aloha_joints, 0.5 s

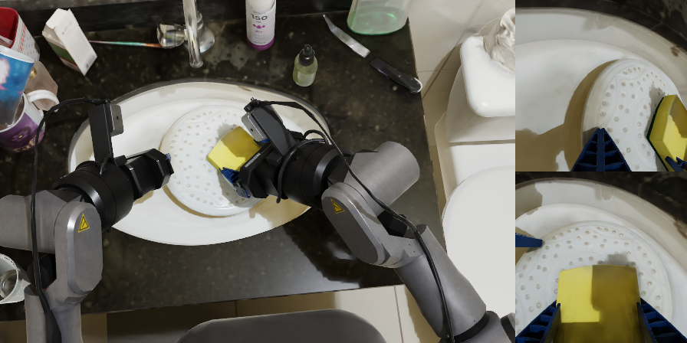R joints -22 -23 20 -104 138 -63 83, 431 -21 -15, 43 57 -70, 65 -73 -20, 67. L joints -15 5 1 -111 -152 -81 -108, 436 97 -12, 52 -42 -75, 2 -87 50, 0. Camera 122 -19 990, 27 -3 -96, -9 -100 0
[-0.259, 0.081, 0.020, -1.930, -2.651, -1.411, -1.881, 0.00, -0.380, -0.404, 0.347, -1.810, 2.410, -1.102, 1.451, 0.66]

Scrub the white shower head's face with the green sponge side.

[-0.244, 0.083, 0.017, -1.924, -2.652, -1.418, -1.882, 0.00, -0.451, -0.307, 0.550, -1.873, 2.688, -1.207, 1.680, 0.26]
